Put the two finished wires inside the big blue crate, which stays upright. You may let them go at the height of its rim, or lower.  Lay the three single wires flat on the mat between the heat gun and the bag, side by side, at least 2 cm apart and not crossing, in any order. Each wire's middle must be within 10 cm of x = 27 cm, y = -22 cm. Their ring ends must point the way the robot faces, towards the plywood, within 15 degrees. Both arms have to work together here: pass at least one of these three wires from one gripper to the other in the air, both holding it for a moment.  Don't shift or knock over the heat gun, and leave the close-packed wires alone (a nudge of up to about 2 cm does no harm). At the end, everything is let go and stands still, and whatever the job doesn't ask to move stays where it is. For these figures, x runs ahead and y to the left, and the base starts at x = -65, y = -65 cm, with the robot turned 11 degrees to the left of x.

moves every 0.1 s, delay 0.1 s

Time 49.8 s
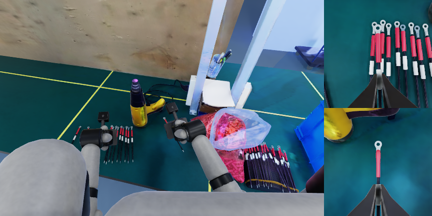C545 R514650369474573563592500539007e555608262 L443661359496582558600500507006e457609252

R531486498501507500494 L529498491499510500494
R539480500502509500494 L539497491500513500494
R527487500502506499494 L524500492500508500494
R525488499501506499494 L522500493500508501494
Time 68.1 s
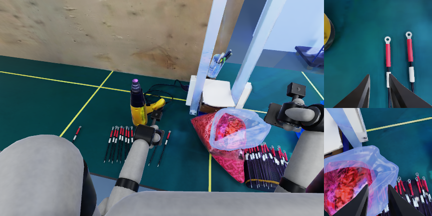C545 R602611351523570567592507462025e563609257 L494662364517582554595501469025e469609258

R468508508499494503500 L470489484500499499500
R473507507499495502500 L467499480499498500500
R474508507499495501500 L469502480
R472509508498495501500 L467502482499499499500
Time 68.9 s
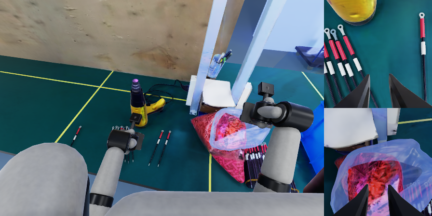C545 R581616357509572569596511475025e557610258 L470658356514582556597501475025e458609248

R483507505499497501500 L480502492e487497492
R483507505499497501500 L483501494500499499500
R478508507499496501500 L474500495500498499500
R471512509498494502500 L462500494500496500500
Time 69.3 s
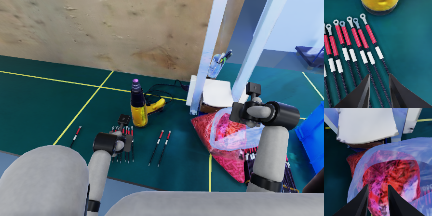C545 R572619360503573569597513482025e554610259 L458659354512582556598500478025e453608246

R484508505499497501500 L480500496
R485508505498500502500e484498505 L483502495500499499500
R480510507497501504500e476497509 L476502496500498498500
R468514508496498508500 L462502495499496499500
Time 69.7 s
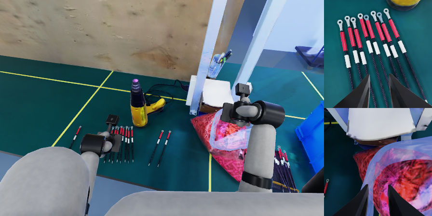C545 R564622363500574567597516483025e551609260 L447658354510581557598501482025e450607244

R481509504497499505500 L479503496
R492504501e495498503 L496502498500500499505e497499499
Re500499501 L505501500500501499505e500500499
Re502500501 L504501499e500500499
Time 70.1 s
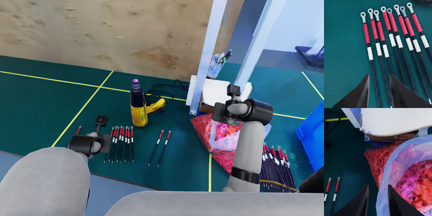C545 R560624364496576565597520484025e546609262 L440659353508582557599501484029e448607244

R489507502496501503500 L488501498500499499500
R491507502497501502500e493497506 L487501497e496498498
R494502503e499499503 L491501498e497498499
R489503504498501503500 L488501498500499499500
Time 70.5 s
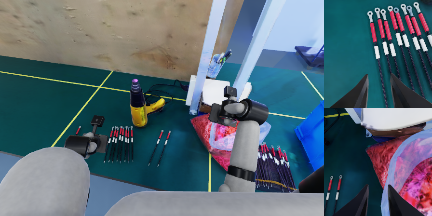C546 R554628365493577563596522483025e541609264 L433659352507582557599501486029e445607244

R481509507495502506500 L474502497500498499500
R483508506496502506500 L475501497
R483506506497502506500 L476501498500498500500
R480511506496502506500 L475501499500498498500
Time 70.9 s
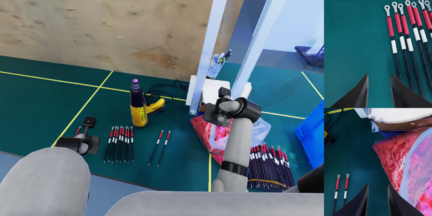C546 R548631367489580559594528479025e536607267 L425661351506582557599500488029e442606243

R474516507494502508500 L462501497500496499500
R483509505496502505500e477490509 L476497501
R485507506497502505505e476488510 L479497501501499500500
R477509508496502508505 L474499500500498499500
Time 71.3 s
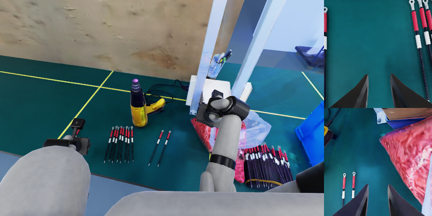C545 R544635369486583555591533474027e532602270 L417660350505582557600500492029e442604244

R470516507494502510500 L462499498500496500500
R482510504496502506500 L476496502
R488509504496503504500 L478497502501498499500
R485512505496503505500 L475499501
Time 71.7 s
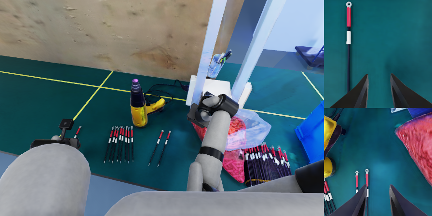C545 R535640371478584550586541470030e525598274 L406661349502582557600500496029e439602246

R481515505495502506500 L469499499500497500505
R485510505496502505500 L475497501
R493503505498502503500 L489497503
R495501504499502502500 L493503502
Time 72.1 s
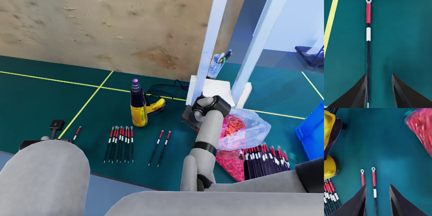C545 R528645372472585545583545466030e522595276 L396661348500583556600500499033e437600248

R495503504498501502500 L496508502501499499500
R493506502498501502500 L496510501
R496503503499501501500 L498508502
R496502503499501501500 L499506502
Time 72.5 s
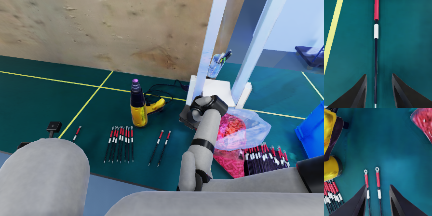C545 R526646373470584545581547465030e521593278 L393664348500583556600500500033e437600250

R496504501498501501500 L499506502
R497503502498501501500 L499507502
R497502503 L499507502
R499501502499501501500 L499504502
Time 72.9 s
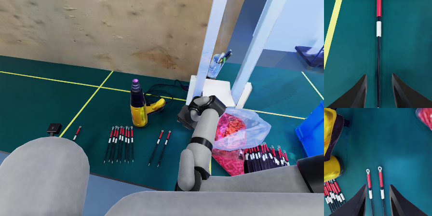C545 R524648373469585543580548463030e521592279 L392667348500582557600499500033e437599251

L500501502
L502500503
L502500502
L502500502
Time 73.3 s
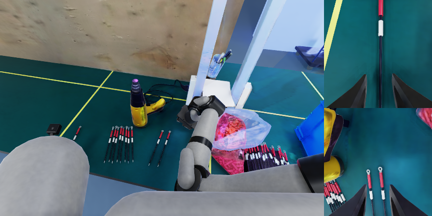C545 R524648374469585543579548463030e521592280 L392667348500582557600500500033e437599251

hold
hold
hold
hold
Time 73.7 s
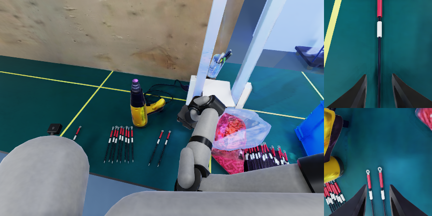C545 R524648374469585543579548462030e521592280 L392667349500582557600500500033e437599252

hold
L501502500500502500500
L502505500500505500500
L501506499500504500500
L497505498
L498503500
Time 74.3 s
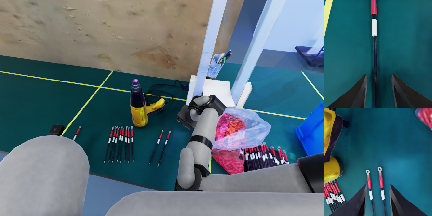C545 R524648374469585543579548462030e521592280 L393670349503582557600499496033e436599252

L499503500
L499502500
L499502500
L499502500
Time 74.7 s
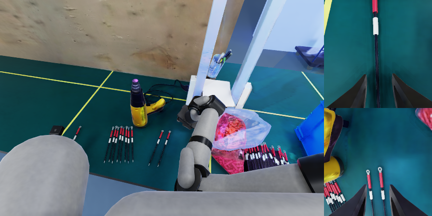C545 R524648374469585543579548462030e521592280 L393671349503582557600500496033e436599252

L500502500
L499502500
L500503500
L499502500
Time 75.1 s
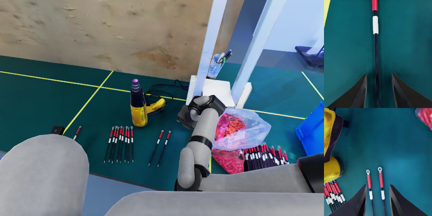C545 R524648374469585543579548462030e521592280 L393672349503582557600499495033e436599253

L500500500
hold
hold
hold
L500501499500500500467
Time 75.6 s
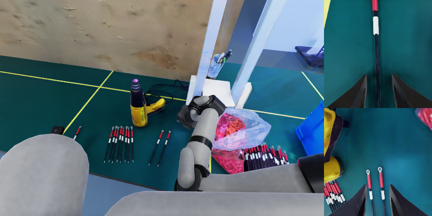C545 R524648374469585543579548462030e521592280 L392672349503582557600500496033e437599253

L500501499500500500467
L500500500500500500480
hold
hold
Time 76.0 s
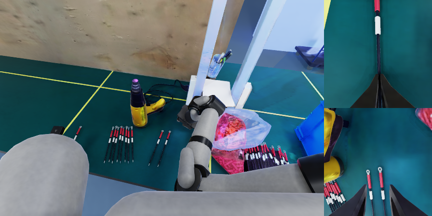C545 R524648374469585543579548462030e521592280 L392672349503582557600500496003e437599253

hold
L500494500
L500487500
L502476500
L502471496
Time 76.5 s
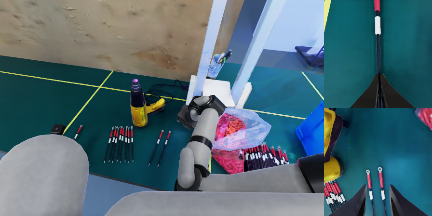C545 R524648374469585543579548462030e521592280 L394668350502582557600500496003e436599252

L502481496
L501493498
L500501497
L500500497
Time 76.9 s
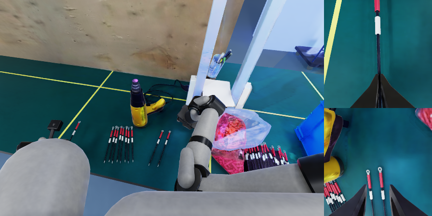C545 R524648374469585543579548462030e521592280 L394662349502582558600501495003e436599249

hold
L499500498
hold
hold
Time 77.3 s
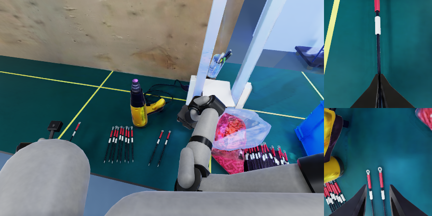C545 R524648374469585543579548462030e521592280 L394663349503582557600500495003e436599248

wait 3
L515499497500502500497
L529498493
L533500492500503500497
L534504489500502499497
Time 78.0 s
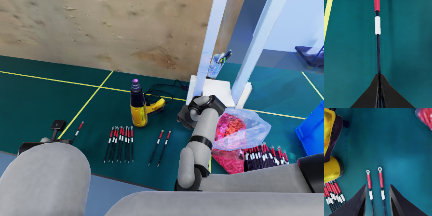C545 R524648374469585543579548462030e521592280 L401661347504581558600500492003e438601244

L535503489499502500497
L541502490499503499497
L526502493
L524502492500502500497
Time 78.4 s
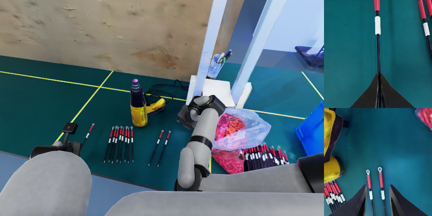C545 R524648374469585543579548462030e521592280 L414661344507582557599499489003e441603238

L531501492500502501497
L541501490500503500497
L525503492
L521502492499501501497
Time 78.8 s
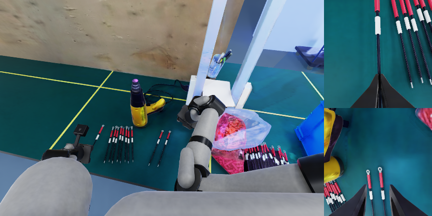C545 R524648374469585543579548462030e521592280 L426660341510581557599498485003e444604233

L528500492500502502497
L540499491500503500497
L523502492
L521501493500501501497
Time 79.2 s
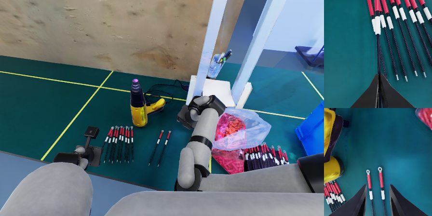C545 R524648374469585543579548462030e521592280 L437660338512582556598498482003e447605230

L527498493500502502497
L540499490500504500497
L523501492
L521500494
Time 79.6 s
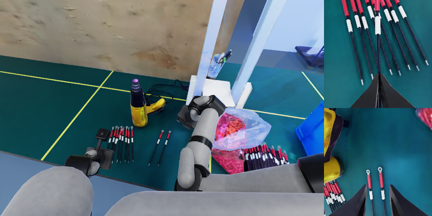C545 R524648374469585543579548462030e521592280 L448660336514582556597498478003e450606227

L528498496500501502497
L541497496500504500497e502500498
L521499497e497498499
L521498500500502502497
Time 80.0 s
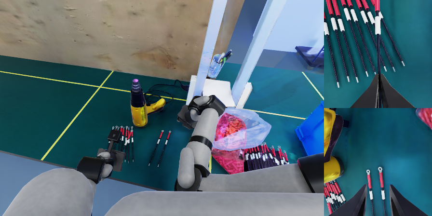C545 R524648374469585543579548462030e521592280 L460660334515582555597499475003e451606226

L528497503501503503497
L540496504502505502497
L518494507502502503497
L519493511503502504497
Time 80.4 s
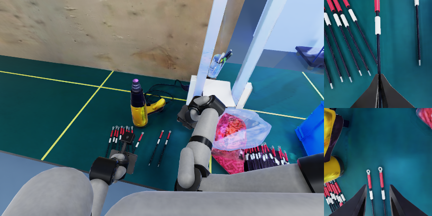C545 R524648374469585543579548462030e521592280 L472660333517583554595500470003e452607228

L524493516503503507497
L537494517503505506497e501502525
L517497512502502505497e498500517
L516496515503503504497
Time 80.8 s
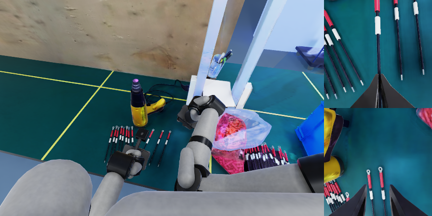C545 R524648374469585543579548462030e521592280 L482658338514582556593508465003e453608235

L522497519503504506497
L532495523503506507497
L517493519503502505497
L517494517503501504497
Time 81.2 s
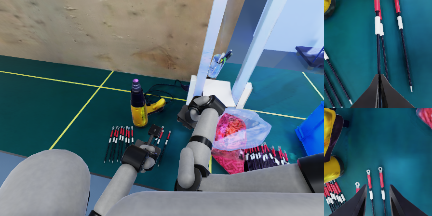C545 R524648374469585543579548462030e521592280 L492657344513581557590514460003e455608243

L523497514502502505497
L530496513502503503497
L521493515503502503497e520503512
L516495511502500503497e521504507
